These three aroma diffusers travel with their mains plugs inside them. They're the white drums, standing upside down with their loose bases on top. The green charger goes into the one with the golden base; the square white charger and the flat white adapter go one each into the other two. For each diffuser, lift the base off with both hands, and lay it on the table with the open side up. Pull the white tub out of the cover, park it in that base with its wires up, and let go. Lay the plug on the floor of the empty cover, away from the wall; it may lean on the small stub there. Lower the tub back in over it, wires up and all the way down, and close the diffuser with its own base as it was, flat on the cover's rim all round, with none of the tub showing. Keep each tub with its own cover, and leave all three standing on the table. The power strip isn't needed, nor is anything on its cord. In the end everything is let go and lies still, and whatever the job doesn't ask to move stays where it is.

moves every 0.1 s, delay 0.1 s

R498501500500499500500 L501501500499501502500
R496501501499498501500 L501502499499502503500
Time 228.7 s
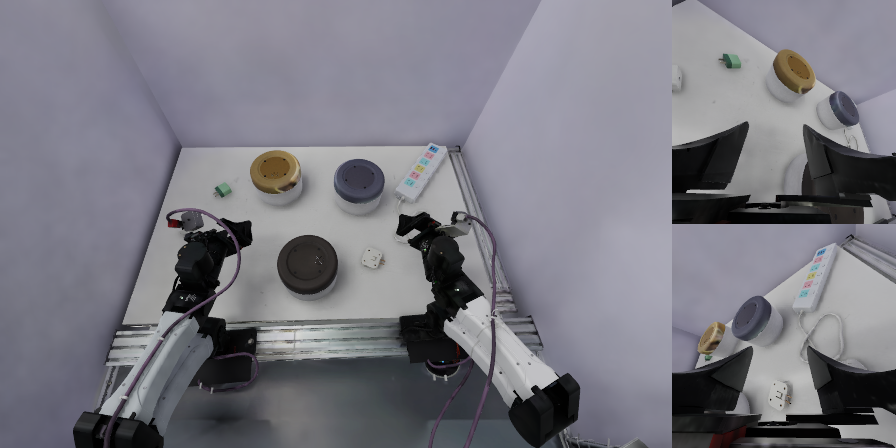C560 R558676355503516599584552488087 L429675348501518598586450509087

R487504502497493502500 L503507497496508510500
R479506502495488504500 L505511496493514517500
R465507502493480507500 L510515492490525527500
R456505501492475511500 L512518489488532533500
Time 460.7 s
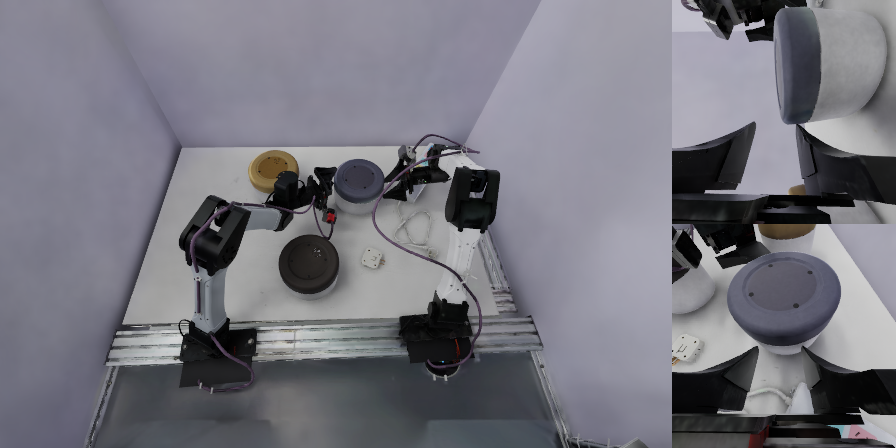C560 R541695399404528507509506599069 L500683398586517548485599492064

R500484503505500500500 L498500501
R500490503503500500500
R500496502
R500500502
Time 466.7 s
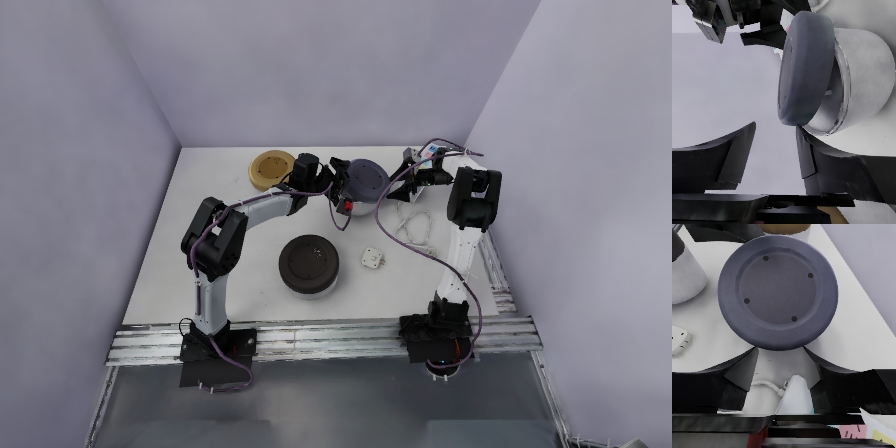C560 R545698401404526509510500600069 L509677400581536547470593480065

R503506495 L492494487512498506500
R503506495 L492493482518496508500
R502505495 L496485479525495509496
R501503495 L499476480529495509500
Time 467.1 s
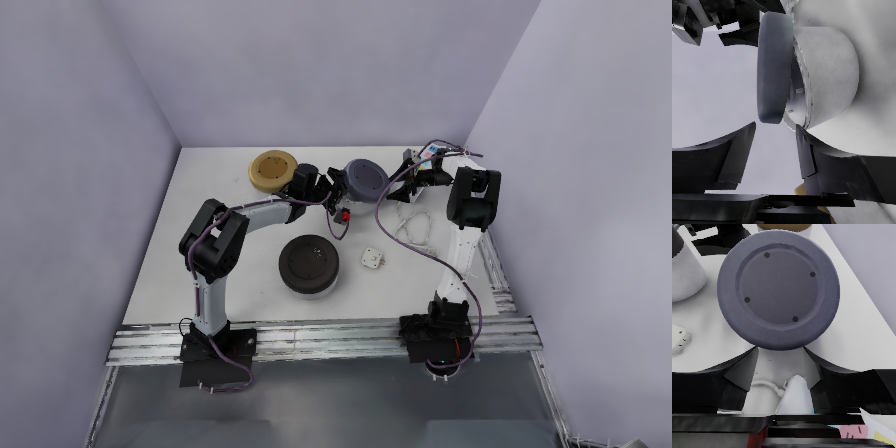C560 R545698401404526509509499600069 L506685395576541550463591481064

R501502495 L499474486526495507500
R501502495 L497473493522495505500
R501502496 L497469502518496502500
R501502496 L498466504515498499500
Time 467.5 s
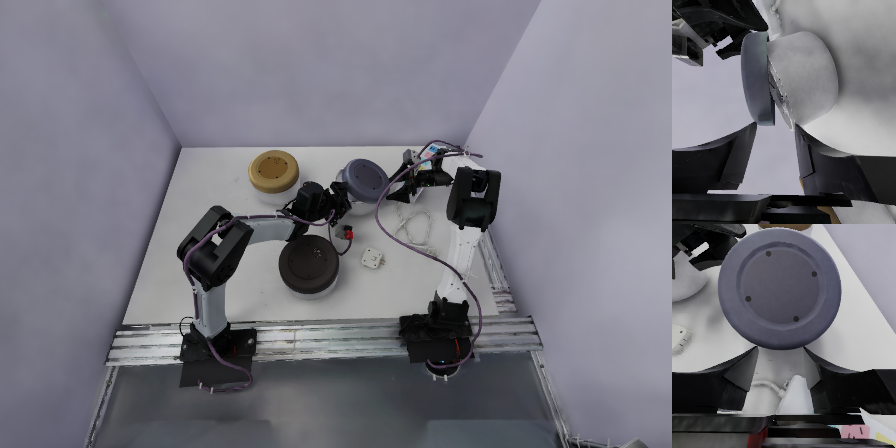C560 R545699400404526509509500600069 L506688389570541558454588494061

R501502497 L500466504512499498500
R501502498 L502468502510500498500
R501502499 L502471501508501498500
R501502499 L502471500507501498500
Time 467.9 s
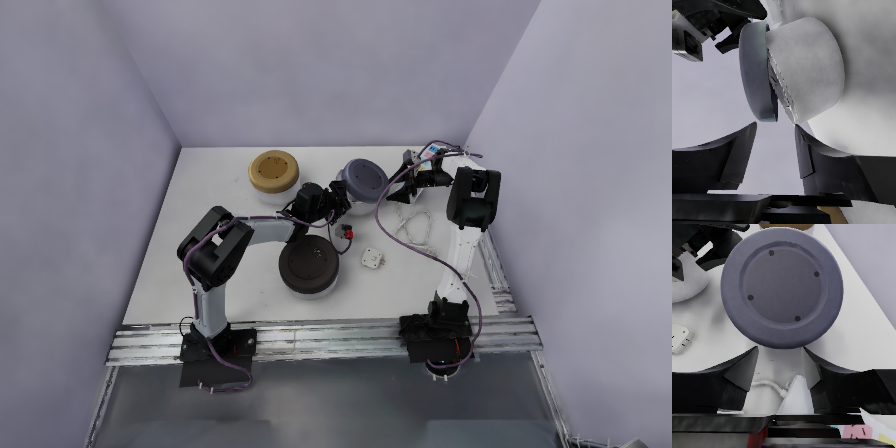C560 R545698400404526508508500600069 L505686390569539562453588497061

R501502499 L503474499507501497500
R501502499 L503481500505501498500
R501502499 L502493500
R501502499 L501503500
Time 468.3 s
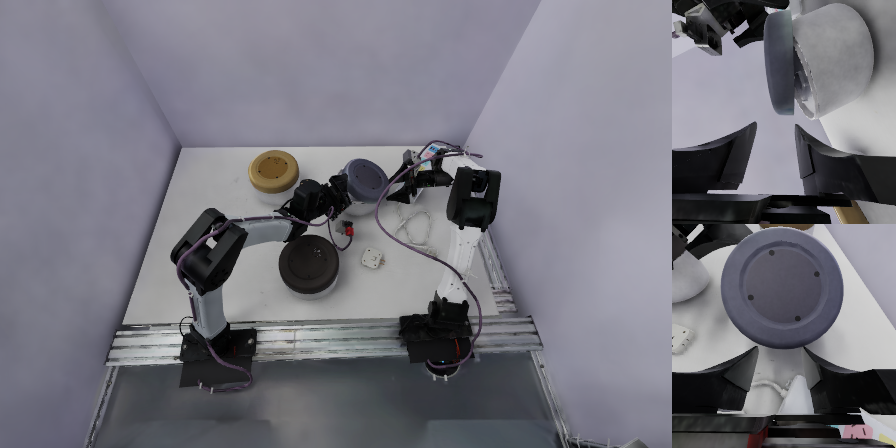C560 R545698400404526508508501600069 L506678390570532564455589504061

R500502499 L500506500
L500506500
L500505500
L500505500
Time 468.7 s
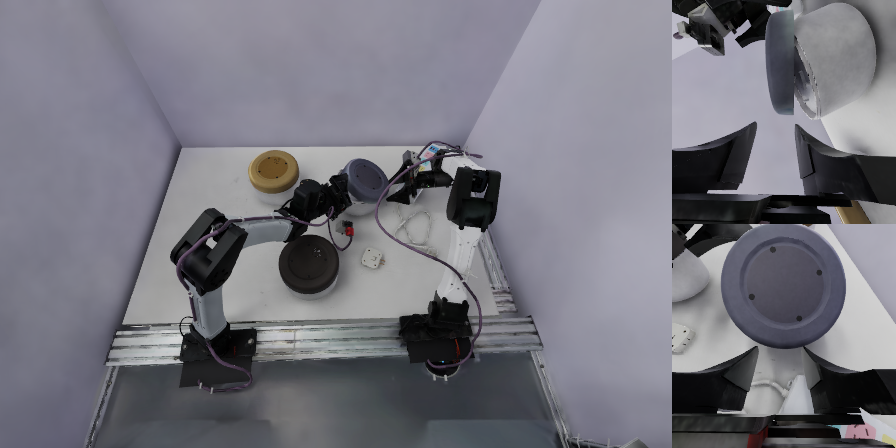C560 R545699399404527508508501600069 L506678390570532564455589505061

R500499502 L500505500
R500499502 L500505500
R500499502 L500505500
R500499502 L500505500
L500505500
L500505500
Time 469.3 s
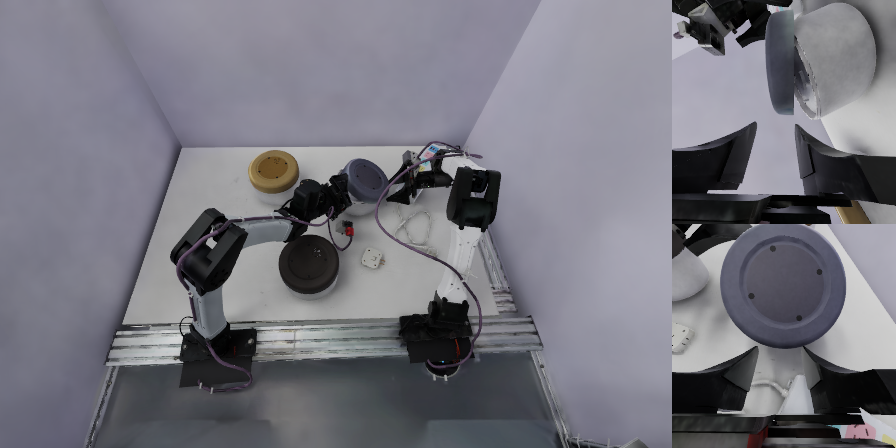C560 R545699399404527508508501600069 L506678390570532564455589505061

L500505500
L500504500
L500505500
L500504500
L500503500
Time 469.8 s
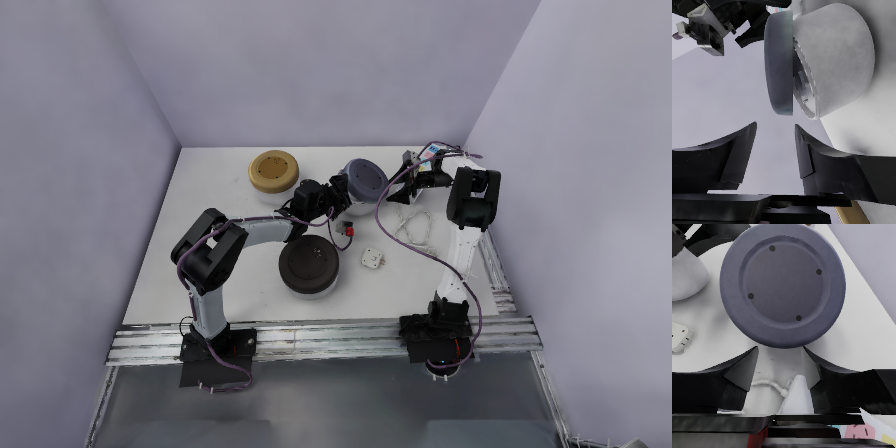C560 R545699399404527508508501600069 L506679390570532564455589504061

hold
hold
hold
L501500500498500500500
L503501500497501499500
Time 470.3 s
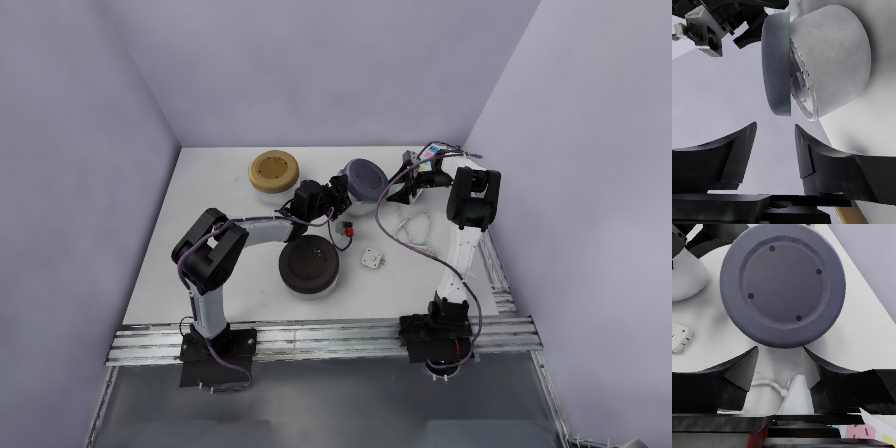C560 R545699399404527508508501600069 L506680390570533563454589504061

L507502501493501498509
L512500503490502497509
L515500504490502496508
L516502504492502497500
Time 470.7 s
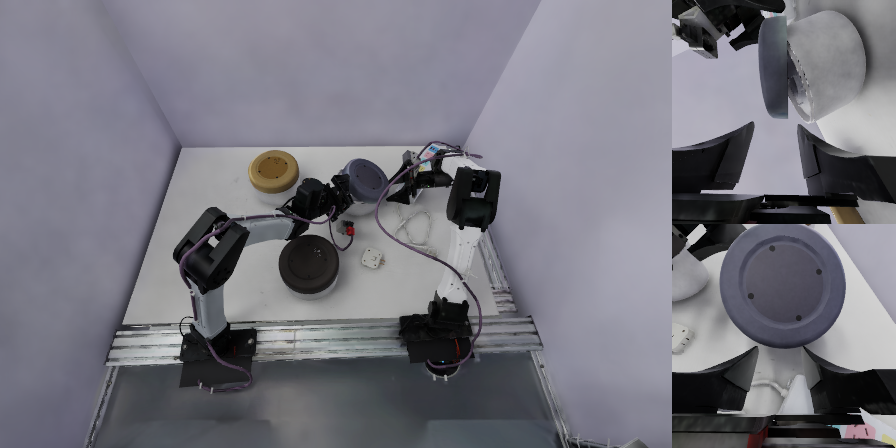C560 R545699399404527508509501600069 L507680391570536562454589500070

L515506503494502498500
L515509504495502498500
L514506504496502498500
L514502505498501497500
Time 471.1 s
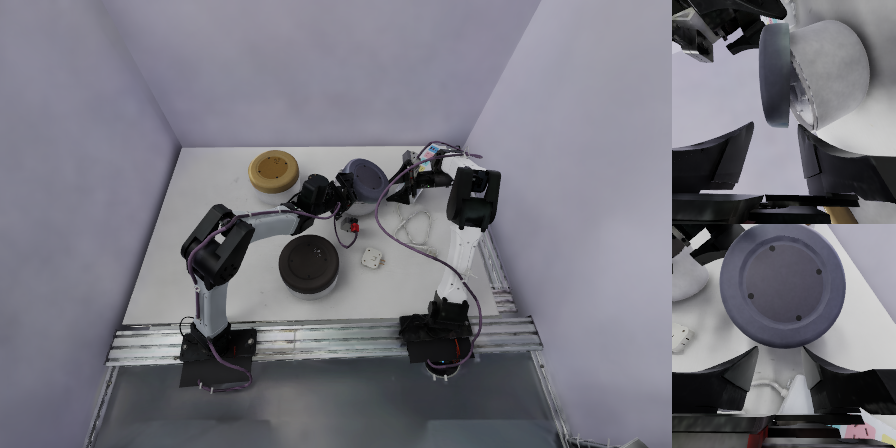C560 R545699399404527508508501600069 L510683393570539559454589496071

L514500505499501497491
L515498505499501497491
L512498504499501497491
L509496504
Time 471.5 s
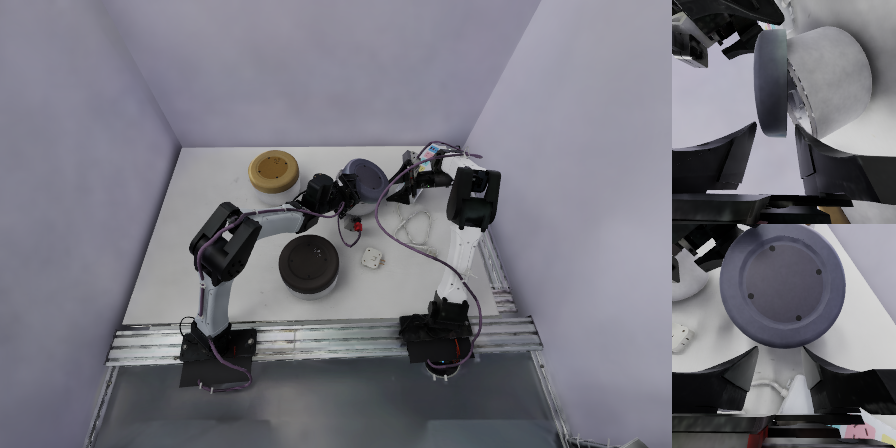C560 R545699399404527508509501600069 L513685395571539559455589495062

L506495502
L505495501
L505495500
L504495500
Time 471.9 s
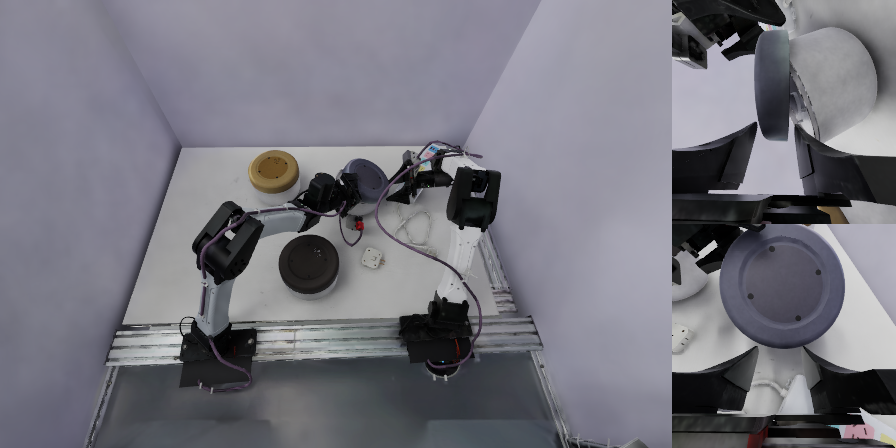C560 R545699399404527508509501600069 L514685395571539559455589495060

L504496500
L503497499
L502499499
hold
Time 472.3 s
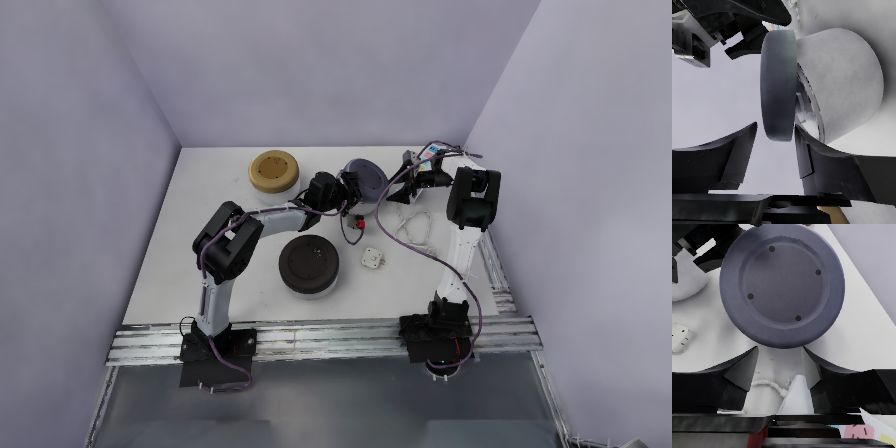C560 R545699399404527508508501600069 L515684396572538558457590494060

hold
hold
hold
L500500500501500500460
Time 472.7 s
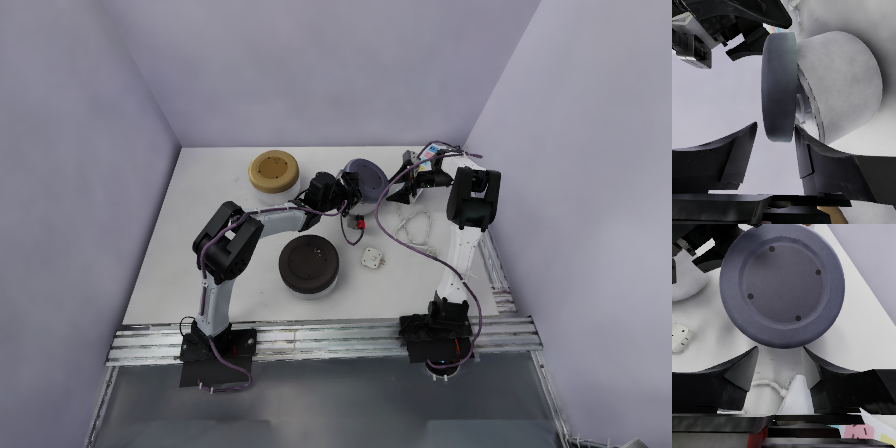C560 R545699399404527508509501600069 L515684395572538558457590494060

L500500500501500500460
L500500500500500500460
L500499500501500500465
L500499500501500500465
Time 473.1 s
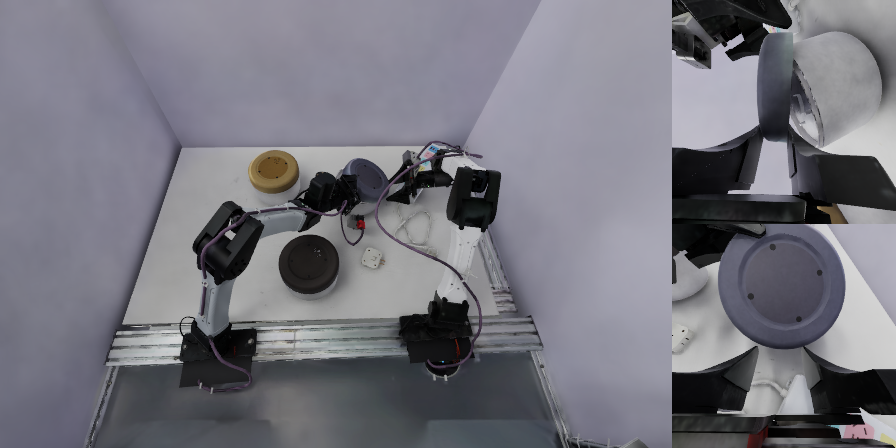C560 R545699399404527508508501600069 L515684395572538558457590494036

L500499500501500500465
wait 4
R500496500 L500496500
R501492500 L501492500
R502481500 L502481500
R502471499 L503470500
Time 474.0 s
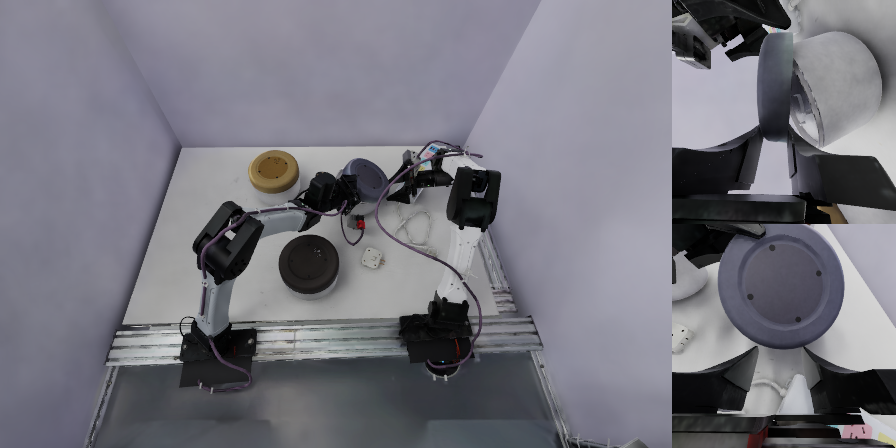C560 R545699400404527508508500600069 L515684396572538558457590494036

R502462497 L504460500
R501457495 L503454497
R503455493499500501500 L502450495
R505453493 L500446495
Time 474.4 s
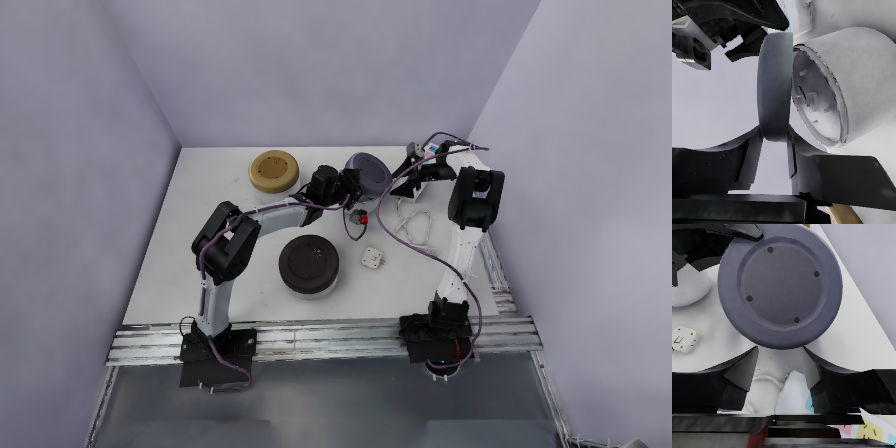C560 R547692401404528509510502600069 L517677397572538558457590495036

R512460492500503500500 L499445495
R518467490500505500500 L498444494499499500490
R516475489499506498500 L488449489495498495490
R512481489499505495500 L478452485491497491490
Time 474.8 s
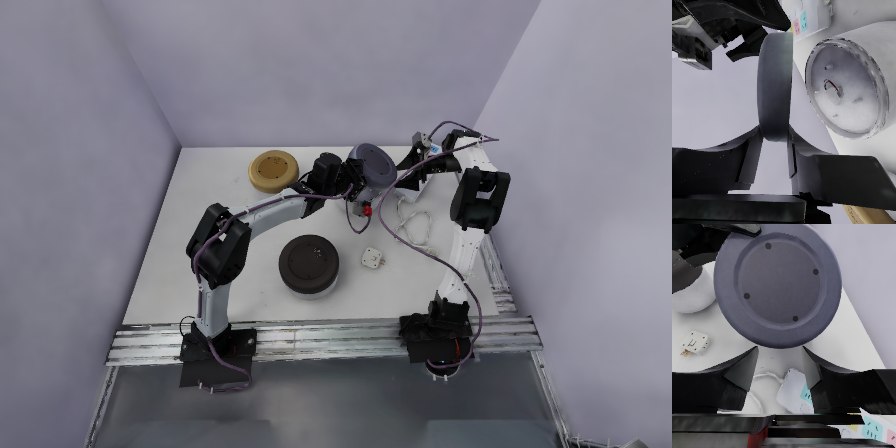C560 R550681401405528511512500599069 L519666396573538557457590495036

R499487489496503491500 L460460478482494483490
R492491492497502487500 L448467471475493476490
R485495494495503483500 L430482468466489472490
R481498496494505481500 L421490467460486468490
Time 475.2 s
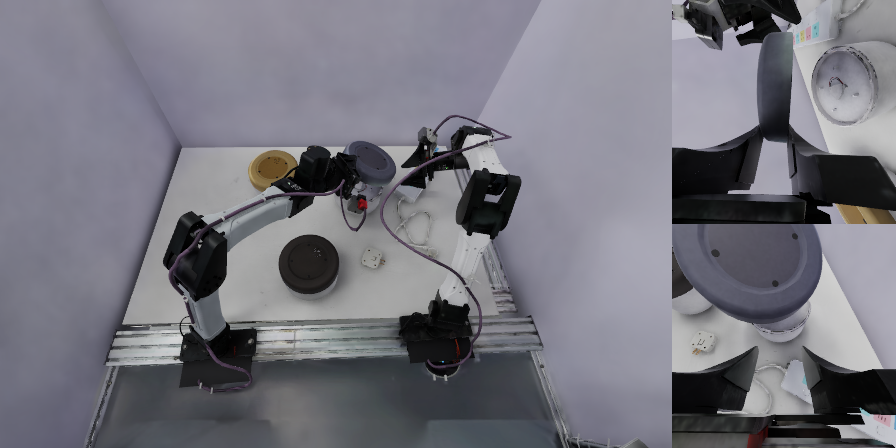C560 R552677399407535515516501599069 L510657389575536555470593480036

R480499499494508480500 L420496465457484466490
R483501503495512480500 L421501461455484464490
R485502506496515482495 L426506459455482464490
R487502509497518483495 L428511457455482464490
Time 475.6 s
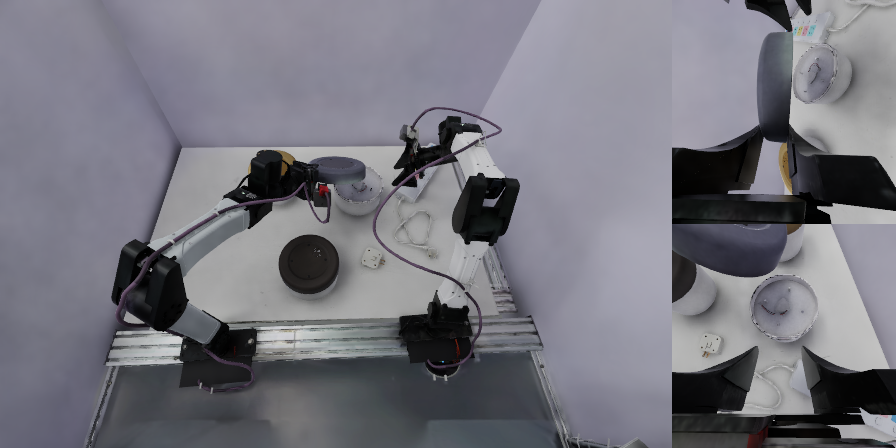C560 R545675397416551515520504598069 L484657380576533556505583444036

R487501512498521485495 L435515456455480464490
R486500514499522486500 L439520454455480463490
R486499514501524489500 L447523455455479463490
R486498515502525490500 L452526455455479463490
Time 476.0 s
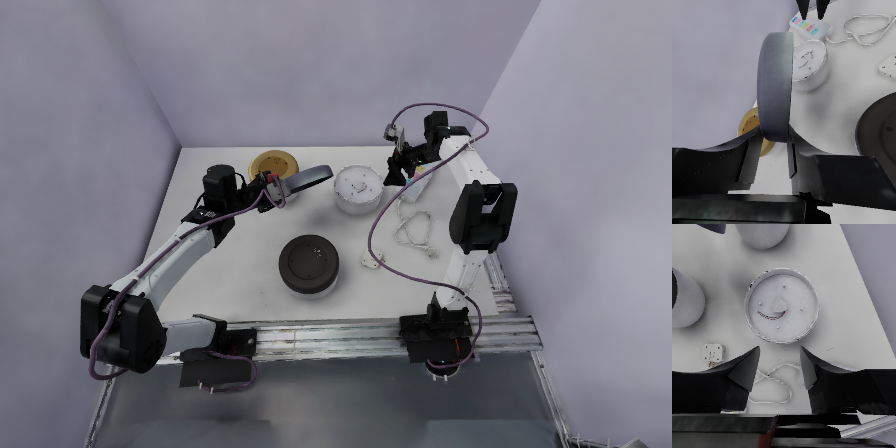C560 R539676397427564524535505593064 L462661369573529562544549425036

R487498515503526493500 L460526458456478463490
R487496518505526494500 L465528459456477462490
R486496518506526497500 L471528462457477461490
R486495518507526498500 L474527464457477460490
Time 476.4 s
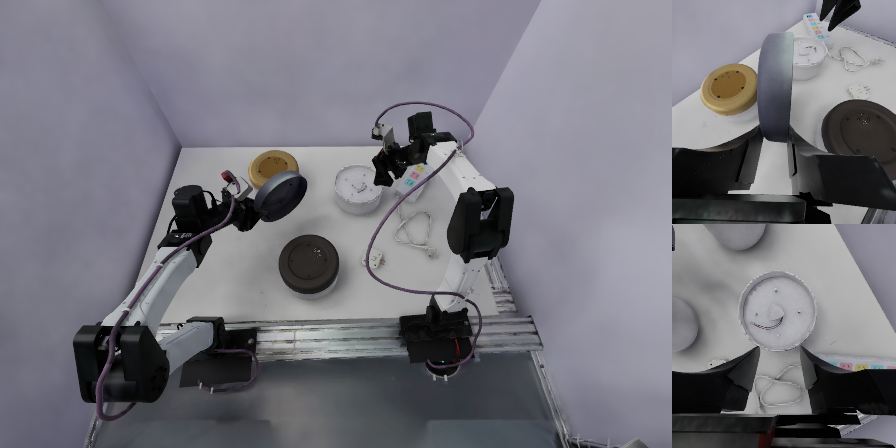C560 R533677398439570536553503585064 L447668359566529569572501431036

R486495518508526500495 L478525469458476460490
R487493518509526501495 L481523471459476459490
R487492518510525502495 L485521474460476459490
R488491518511525503500 L487520476461475458490
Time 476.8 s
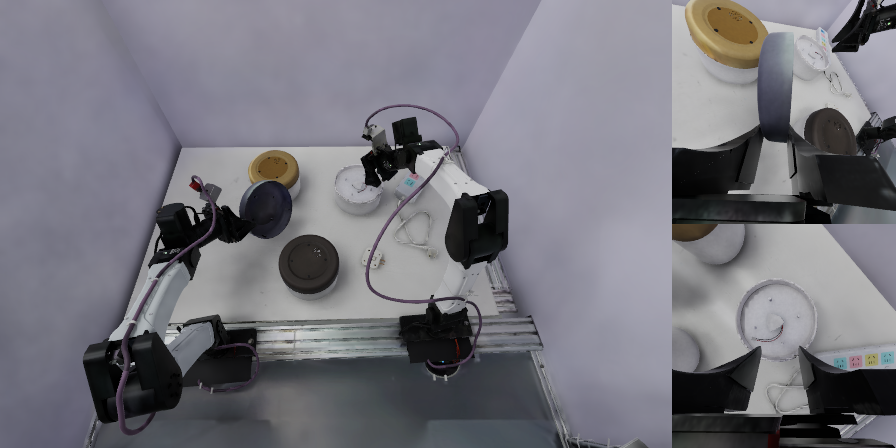C560 R528680399449572548569501572060 L438676351558532575578453460036

R488491518512525504500 L489518480462475458490
R488491517512524505500 L490517483462475458490
R490490517512523505500 L492515486465476460490
R491489516513521506500 L492514489467478461490
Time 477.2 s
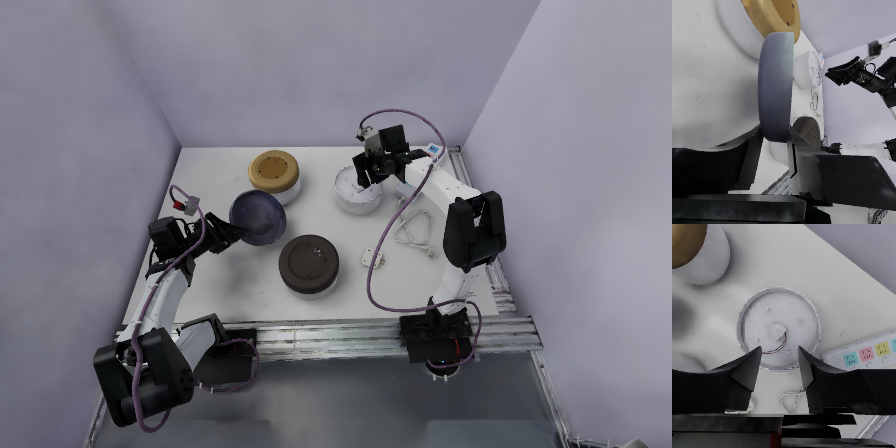C560 R523682400458570558581500558058 L433681347551537578559419499036

R494487515512518505500 L495515490472482467490
R496487513512515505500 L497516492477486473490
R498484513511511504500 L500518493485491481490
R500485511510509503500 L502522494490495487490
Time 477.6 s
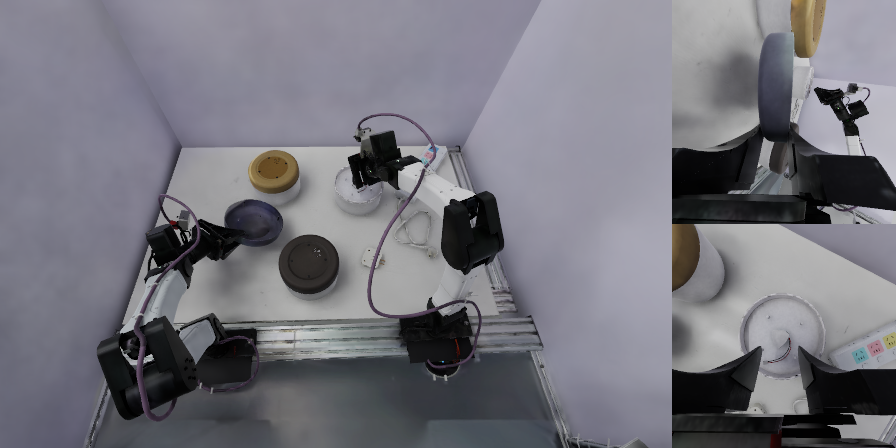C560 R521683401465567565588501547058 L431686346547541578531410529036

R500485510509506502500 L501524495495497492490
R500485509509505502500 L500522497499499496490
R499486508508504502500 L499515499
R499486507508503502500 L498509500503500499490
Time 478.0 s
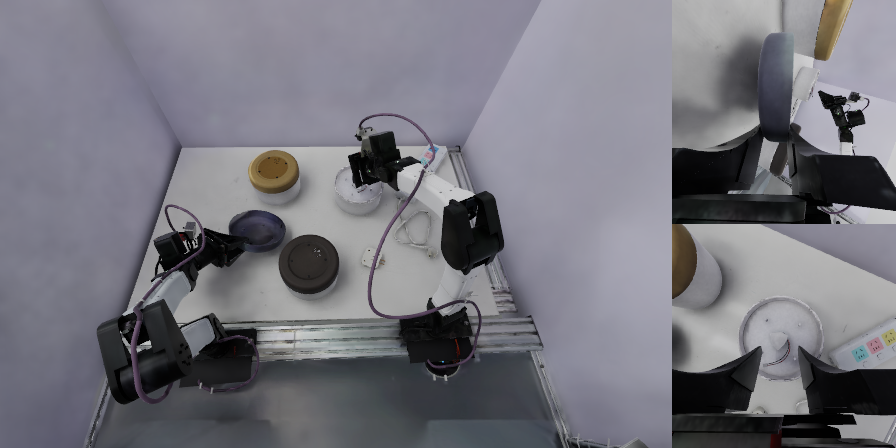C560 R521683402467566568590501543058 L432694344548544576523410538036

R499487507508502502500 L498502501503500499490
R499489506506501501500 L499499499503500499490
R499493506504501501500 L500498498
R499497504 L500499497
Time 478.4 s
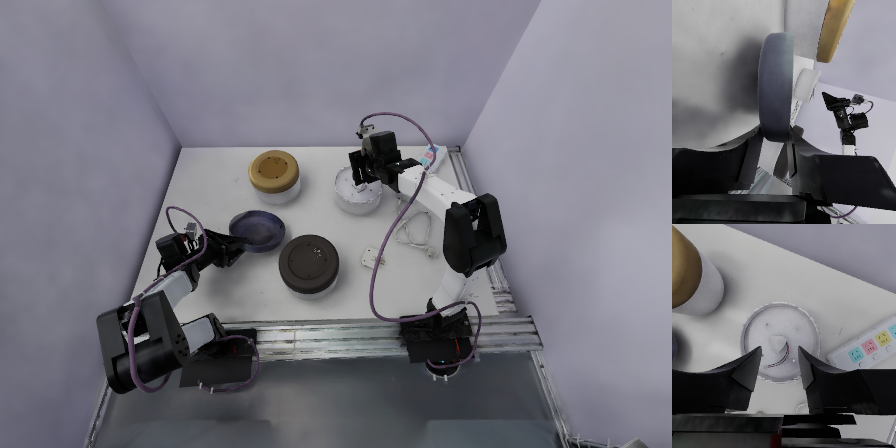C560 R521680403468561572591500541058 L431696345548543577524410536036

L501500496
L501500496
L501500496
R499502499 L500499498
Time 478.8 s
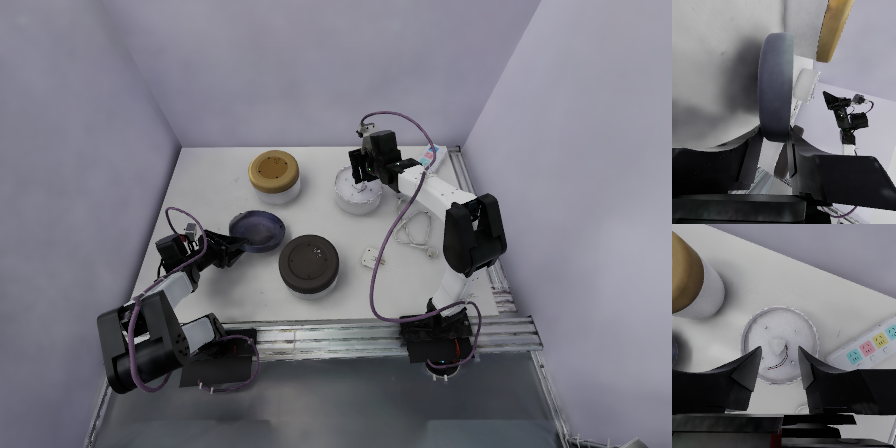C560 R521679404468560573591499541058 L431696345548543577523410536036

R500502500 L500498499
hold
hold
hold
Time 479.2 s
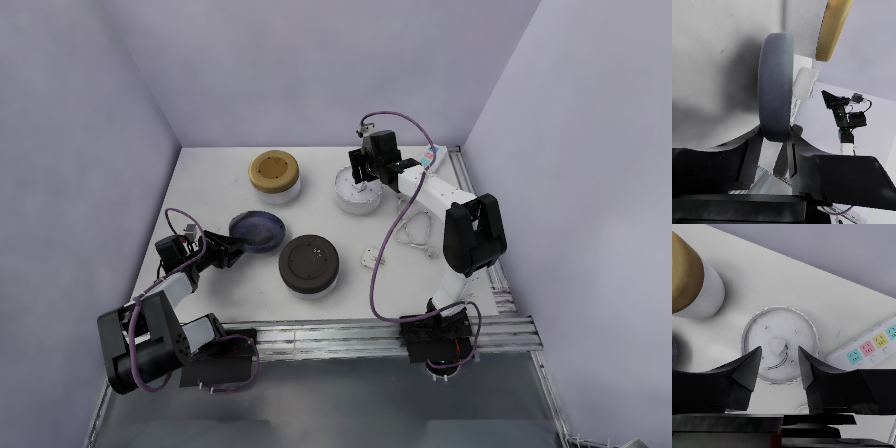C560 R521679404468560573591500541058 L431695345548542577522409535036

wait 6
L500502500
L500503501498500501490
L499504502497500502490
L498504503496500503514
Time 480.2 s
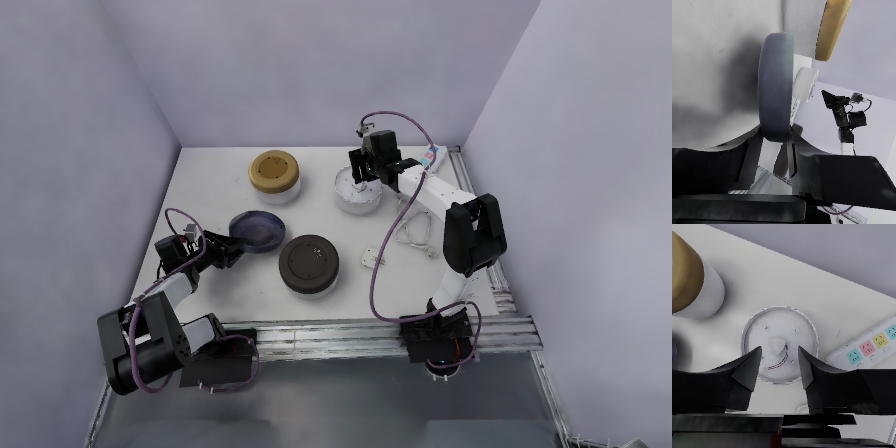C560 R521679403468560573591500541058 L431695344549542577522409535036

L497505504495499504512
R500502500 L496506505494499505532
R500502500 L495507506494499506521
L495511504495499505524
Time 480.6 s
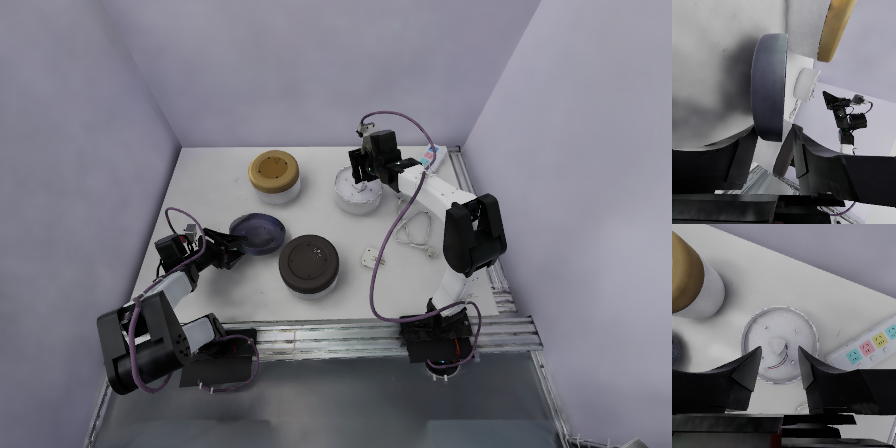C560 R521679403468560573591500541058 L431696345548544576522410538059

L494515502495499505510
L493518499496499504509
L492520497498499504500
L491518493499500504500
